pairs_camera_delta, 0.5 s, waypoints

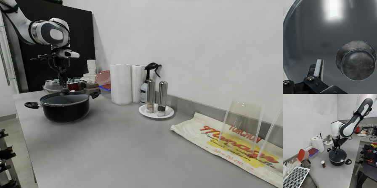R -439 -39 785, -9 97 23, -61 -24 76, 88. Camera 391, 3 -95 -30

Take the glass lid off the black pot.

position x=+2 y=+22 z=+12 rotation rx=+1.0 ry=-0.3 rz=-0.9
